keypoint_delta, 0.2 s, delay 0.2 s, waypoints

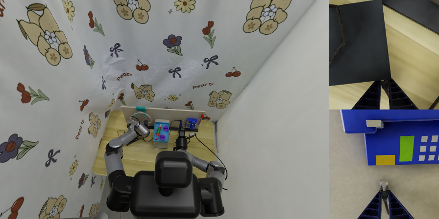R 162 1235 640, 9 -1 100, 0 100 1, 12. L -164 1398 557, -7 98 16, 91 0 40, 14. Camera 1413, 2 85 52, 100 -2 0

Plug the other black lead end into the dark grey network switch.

R501500500499513500499488500 L498500502487499497512500508
